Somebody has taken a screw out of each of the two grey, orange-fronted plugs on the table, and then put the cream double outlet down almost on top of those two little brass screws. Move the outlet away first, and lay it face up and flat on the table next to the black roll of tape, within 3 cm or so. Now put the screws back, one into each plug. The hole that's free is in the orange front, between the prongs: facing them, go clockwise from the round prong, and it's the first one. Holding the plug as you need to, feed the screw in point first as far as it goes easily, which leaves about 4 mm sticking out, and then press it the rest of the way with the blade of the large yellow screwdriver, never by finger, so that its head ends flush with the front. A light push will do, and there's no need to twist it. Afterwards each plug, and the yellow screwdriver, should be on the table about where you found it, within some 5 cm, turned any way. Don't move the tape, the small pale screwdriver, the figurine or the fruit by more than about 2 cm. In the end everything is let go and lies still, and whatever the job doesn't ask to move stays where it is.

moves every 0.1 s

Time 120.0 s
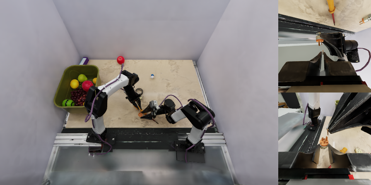C559 R501712333401504484484497599032 L500697337537580452586490551003

L501516501494500504498
L501515500494500503498
L500513500495500503498
L500510500496500502498
L500509500497500502498
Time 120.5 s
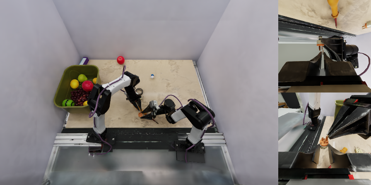C559 R502712333401505484484498599032 L500701337534578448586496551003

L500510500496500502498
L500511500496500503498
L500511499496500503498
L500508499497500502498
L500504499
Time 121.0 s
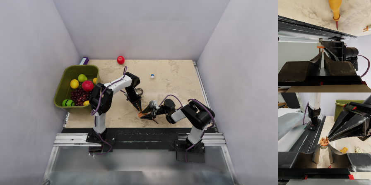C559 R502712333401505484484498599032 L500704337533577446586499551003

L500503499
L500503499
L500503499
L499503500
L499502500
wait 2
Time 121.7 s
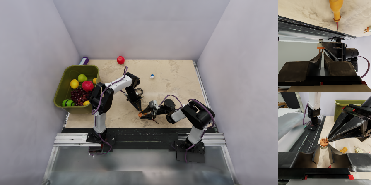C559 R502712333401505484484498599032 L500705337532577445586501551003

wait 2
L500501500
L499502500499499500498
L499503500498499501498
L500505501
L501504502
L501502502
L501501502
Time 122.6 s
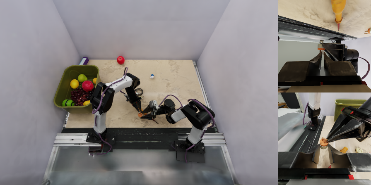C559 R502712333401505484484499599032 L500706337531576443586503551003

L501501502
L501500502
L501500502
L501501502
L501500502
L501500502
hold
hold
hold
hold
hold
hold
L501500502
L501499502
L501499502
L501499502
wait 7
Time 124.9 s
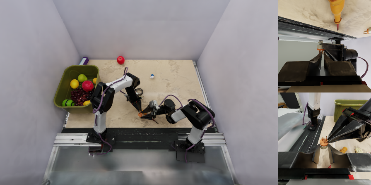C559 R502712333401505485485498599032 L500706337532576443586502552003

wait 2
L500500500
L500502500499500501498
L500503500
L500504500
L500504500
L500504501
L500504501
L500503500
L500503500
L500503501
L500503500
L500502500
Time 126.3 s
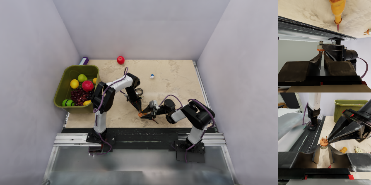C559 R502712333401505485485498599032 L500707337531576443586504552003

L500502500
L500502500
L500502500
L500502500
L500502500
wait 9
L500500500499500501514
L500500500499500501507
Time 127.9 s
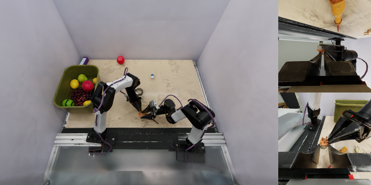C559 R502712333401505485485498599032 L500707337531576443586504552004

L500500500499500500505
L499497499
L499497499
L499497498
L499497498
L499497498
L499497499
L499497499
L499497499
L499497498
L499497499
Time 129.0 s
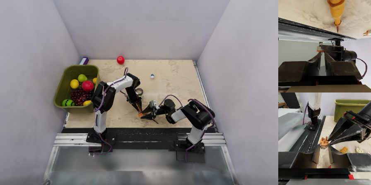C559 R502712333401505484484499599032 L500708338531576443585504552008

L500497499
L500497499
L500498500
hold
hold
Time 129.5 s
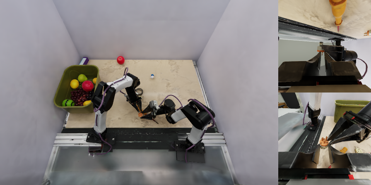C559 R502712333401505484484498599032 L500707337531575442586505552008

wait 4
R501503501 L498491505504498498500
R501504501 L496483511507496496500
R500506501 L493474515510494494500
R500507500 L492467518513493492500
R500509500 L492466516515493493500
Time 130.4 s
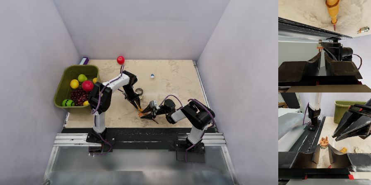C559 R501711333401504484484497599032 L497703342538578449582497557008

R501512500 L494470514515493495500
R507510501498501498490 L498485511515493502506
R513508503497501497490 L502499510515493507506
R525500505497502496490 L505513511516492513512
R536493508497504495490 L508522510516492515508
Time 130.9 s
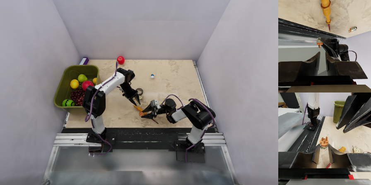C559 R504710336401504486486496599032 L497698346539585463578491562018

R540490506497504495490 L508525507515492516505
R541491505496503494490 L507526507515492516508
R540497503492502492490 L506525509515492516507
R542501504490502491490 L506524510516491515506
R532503501490500493490 L505519509514493512500
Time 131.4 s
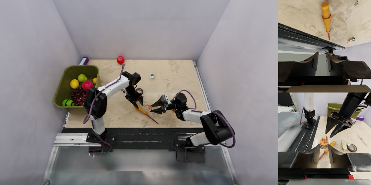C559 R519700342400507495494491599032 L500705346524593474575498566028

R528498505491500494490 L504520509514493512507
R526496507490500494490 L505520510514492512507
R530490512490502494490 L506523510515492514505
R525490508491502495490 L505520508513493512500
R521491508490501496490 L504522509513493512508
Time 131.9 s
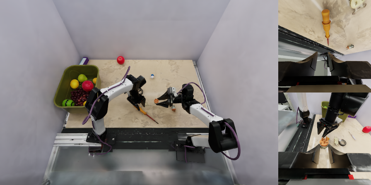C559 R529692351401513501500491600032 L502710346513598484572501569035

R517492508488501496490 L503525511512492512508
R518487515489501497490 L504529510512492513506
R515491513490501498490 L504528509511494512500
R511497511488501498490 L503527508510495510500
R507503507487500498490 L501523508509496508500
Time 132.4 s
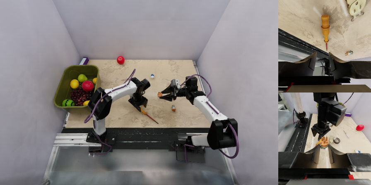C559 R534683358402517505504491600032 L503715347503600492568504573042

R505500509488500499490 L500521508508496506500
R506500511491501499490 L500520507507497506500
R506503508491502499490 L500519506507497505500
R505505507491501499490 L500518506507498505500
R505505507491501499490 L500517505506498504500
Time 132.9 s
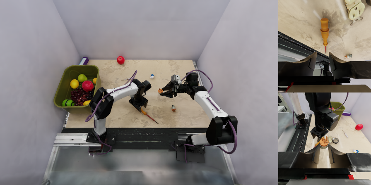C559 R535679362402518506504494600032 L504718347500600495566504575042

R505506508492502499490 L500516505506498504500
R505507508492502499490 L500516504506498504500
R505507507492502499490 L500516504506499504500
R505507507492502499490 L500514504506499504500
R504509505492502499490 L500513504505499503500
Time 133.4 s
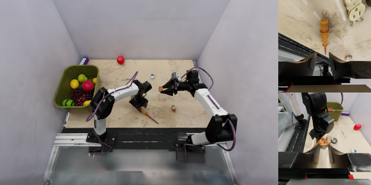C559 R535677365402519507506493600032 L504720348499600496565504576042

R504511503492501499490 L499512504505499503500
R504512502492501499490 L499511504505499503500
R503512501492501500490 L499512504505499503500
R503512501492501500490 L499510503504499503500
R503511501493501500490 L500506503503500502500
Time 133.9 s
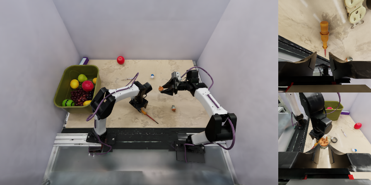C559 R536678365402519507506495600032 L504722348497600498565503576042

R502509500494500500490 L500502503
R501505498496500500490
R500500498
R500497499
R499497499
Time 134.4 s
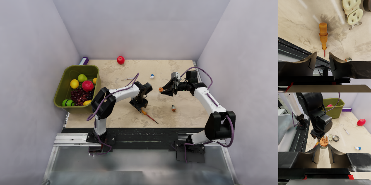C559 R536681365402521506507502600032 L504723349496600501565502576042

R500496500
R500496500
R499497500
R500497500
R500497500
R499497500
R500497500
R500497500
R499497500
R500497500
R500498500
R500498500
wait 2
L505509499500499499500
L508516499
L508519500
L508522501
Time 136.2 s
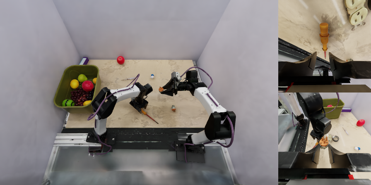C559 R536681365402520506507501600032 L504725348495600500565504576042

L508522502
L507520503
L507515503
L507514503
L506513503
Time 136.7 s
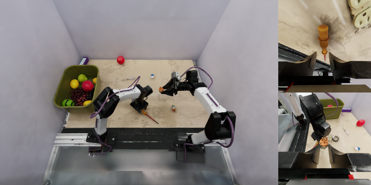C559 R536681365402520506507501600032 L504730348495600500565503576042

L505515502
L504516502
L505516502
L505512502
L505509502
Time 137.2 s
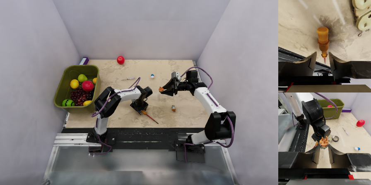C559 R536680365402520506507501600032 L504734348495600500565503576042

L505507502
L505506502
L504506502
L503505501
L502503501
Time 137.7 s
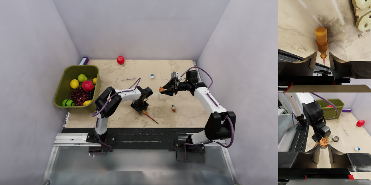C559 R536680365402520506507501600032 L505735349496600501564502576042

hold
hold
hold
hold
hold
L500500500500500500460
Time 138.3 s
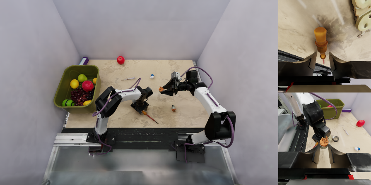C559 R536680365402520506507501600032 L505735349496600501564502577036

L500500500500500500460
L500500499500500500470
L500500500500500500483
L500500500500500500483
L500500500500500500483
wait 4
L504479503504500495490
L508458507509500489490
L510440509513500485490
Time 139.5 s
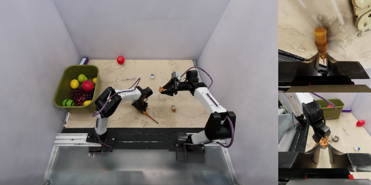C559 R536680365402520506507501600032 L505735349497600501564501577018

L512424510516500482490
L510420510519501485490
L504426506519502491490
L497431505522503500490
L492430507526503505490
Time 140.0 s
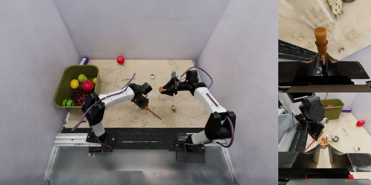C559 R536680365402520506507501600032 L509710349511597521566477572018

L489425510529503508490
L486423512531503510490
L483422514532502511490
L482423515532502513490
L481424516532502514490
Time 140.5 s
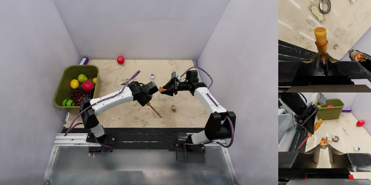C559 R536680365402520506507501600032 L509687350504588548574465558018

L482423518533502514490
L485426521533502515490
L487431522533502517490
L491432524533502518490
L493431525533502518490
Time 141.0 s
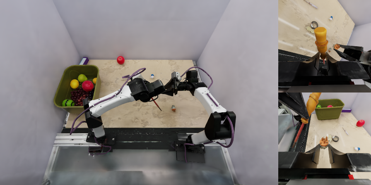C559 R536680365402520506507501600032 L511663353499568573582458540018

L495427527534502518490
L497425528535502517490
L499425529535502518490
L501425529535502518490
L504423529535501518490
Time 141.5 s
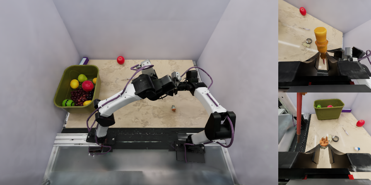C559 R536680365402520506507501600032 L517642361498540591590462519018

L507421529535501517490
L508426527532499513490
L508432524530498510490
L501449517523496504490
L494458511518495497490
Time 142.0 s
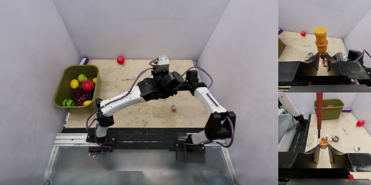C559 R536680365402520506507501600032 L526632369500514599598482502018

L487459506514494492490
L484464503511494489490
L483469501508494489490
L483476500506495490490
L484478499505495490490
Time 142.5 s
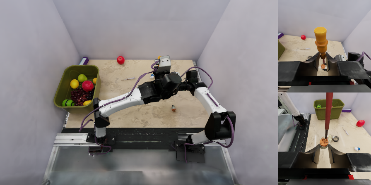C559 R536680365402520506507501600032 L527632370499507600598482502018

L485480499504496491490
L485481499504496491490
L485480498504496491490
L484478498504496491490
L483474498504496491490
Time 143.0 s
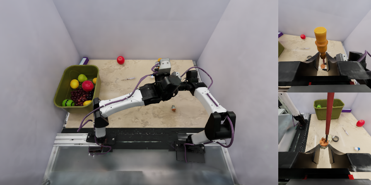C559 R536680365402520506507501600032 L528635370499507600598482503018

L483472498504496491490
L482472499504496492490
L482473499504496492490
L482473498504496492490
L483475498503496493490
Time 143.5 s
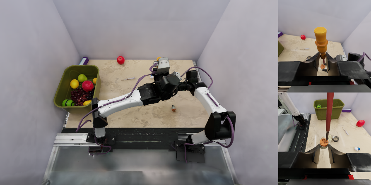C559 R536680365402520506507501600032 L525631370497505600597478504018

L488481499502497494490
L495491500501499497490
L503499501
L505502501
L505503501
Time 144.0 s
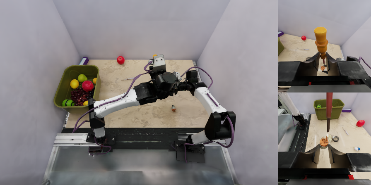C559 R536680365402520506507501600032 L522627370495503600596473506018

L505503501
L505503501
L505503501
L505504501
L505505501
L504505501
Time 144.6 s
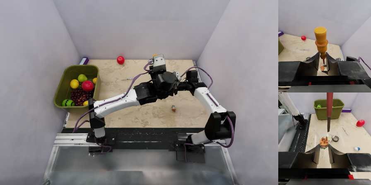C559 R536680365402520506507501600032 L522627370495503600596473506018

L503504501
L502503500
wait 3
L502507501500499503490
L504512501499499504490
L505514502499499505490
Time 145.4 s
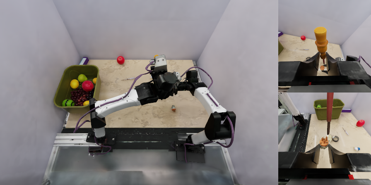C559 R536680365402520506507501600032 L524628370496503600597474505018

L505516502499499505490
L504515501499499504490
L503514500499500504490
L502512500499500504490
L502515501499499505490
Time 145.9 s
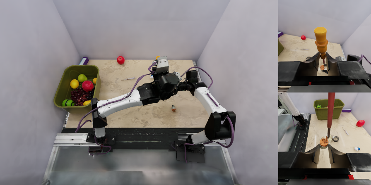C559 R536680365402520506507501600032 L525631370496504600597477505018

L504517501499499505490
L504518501499500505490
L503516500499500505490
L502513500499500504490
L501508500
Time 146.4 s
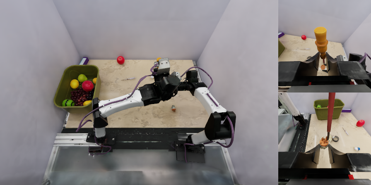C559 R536680365402520506507501600032 L526633371496505600598480505018

L501507500
L501507500
L501507500
L501507500
L501506500
L500504500
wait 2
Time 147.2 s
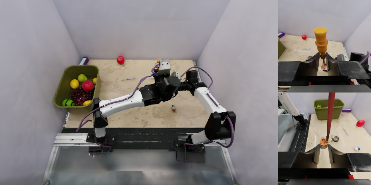C559 R536680365402520506507501600032 L527635371496505600598482505018

hold
hold
hold
hold
hold
L501500500
L502500499
L502500499
L502500499
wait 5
L499498500
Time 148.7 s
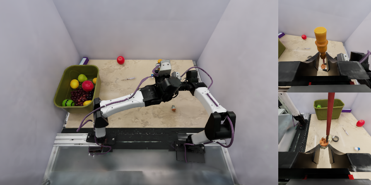C559 R536680365402520506507501600032 L527636370496505600598482505018

L499497500
L499497500
L499497500
L499498500
L499498500
L499498500
L499498500
L500500500500500501490
L501503500
L502504500
L503507500500500502490
L504509501499500503490
L504510501499500503490
L503509501499500503490
L502509500499500503490
L502509500499500504490
L502508500499500504490
L503509500499501504490
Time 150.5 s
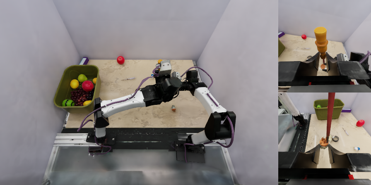C559 R536680365402520506507501600032 L528636370495505600598482506018

L503509500499501504490
L503508500499501504490
L502508500499501504490
L502508500499501504490
L502508500499501503490
L502507500499501503490
L502507500499501503490
L502507500499501503490
L501506500499501503490
L501505500
R499498499 L500503500
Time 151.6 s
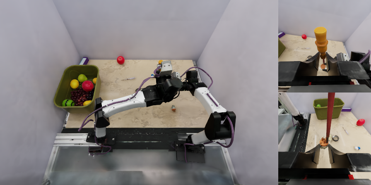C559 R537681365402521507507502600032 L528638371495505600598483506018

R499497499 L499502500
R499498499 L499502500
R499497500 L499502500
R499497500 L499502500
R499497500
R499497500
R499497500 L488483499501499496490
R499497500 L478465498503499491490
R499497500 L470452497504499487490
R499497500 L463439496505499483490
L467441495505498482490
R501502501 L473448496505498483490
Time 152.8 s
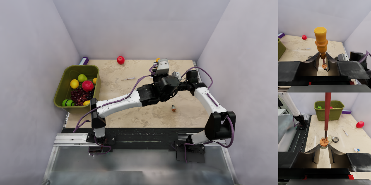C559 R536680365402518505505499600032 L524633369498505600598482503018

R502503501499502498490 L479457498504497485490
R502503500498502498490 L484463499504497486490
R502503500 L485464500504497486490
R501503500 L485462500504497485490
R501504500498501498490 L486464500504497485490
